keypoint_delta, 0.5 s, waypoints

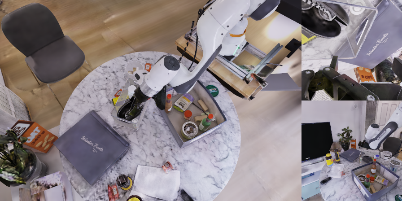R -104 865 405, -53 83 -15, -10 -24 -96, 88. Camera 1073, 0 89 46, 100 0 0

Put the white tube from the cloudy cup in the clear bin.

R501497501502501500500501501
